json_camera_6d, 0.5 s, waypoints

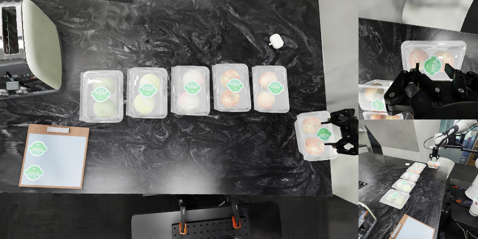R 510 48 665, -12 12 99, 8 99 -11, 68. Camera 700, 11 -13 -99
{"arm": {"position": [0.510, 0.048, 0.665], "rotation": [0.990, -0.064, 0.127, 0.079, 0.991, -0.113], "gripper": 0.068}}

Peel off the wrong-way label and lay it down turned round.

{"arm": {"position": [0.510, 0.046, 0.669], "rotation": [0.990, -0.060, 0.130, 0.075, 0.991, -0.108], "gripper": 0.064}}
